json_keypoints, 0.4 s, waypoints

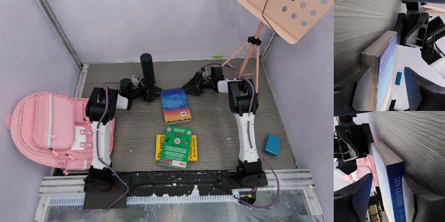R 501 -84 31, 27 91 -32, -8 -31 -95, 44. L 480 72 43, 50 -82 -26, 12 -24 96, 45. Camera -188 6 964, 51 2 -86, -2 -100 -4
{"right": {"points": [469.1, -193.1, 69.3, 503.5, -74.0, 61.1, 498.6, -94.3, 0.1]}, "left": {"points": [420.3, 170.8, 74.9, 484.4, 64.4, 74.6, 476.5, 79.7, 11.9]}}

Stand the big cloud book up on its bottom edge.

{"right": {"points": [442.8, -189.0, 132.7, 461.7, -66.3, 138.8, 480.9, -83.3, 79.4]}, "left": {"points": [403.7, 160.9, 124.6, 440.7, 44.3, 146.1, 460.6, 57.2, 86.6]}}
